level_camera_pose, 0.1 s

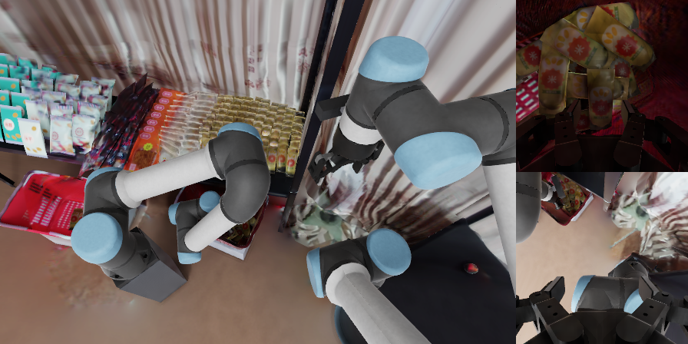R 185 521 294, 1 100 -3, 94 0 33, 85. L -114 1192 400, 11 99 1, 63 -7 -77, 49. Camera 1397, 2 87 50, 100 -2 0
R546630324501600497594500533085 L471798350511599501563493423049

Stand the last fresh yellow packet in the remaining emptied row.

L471799350511599501563493423042
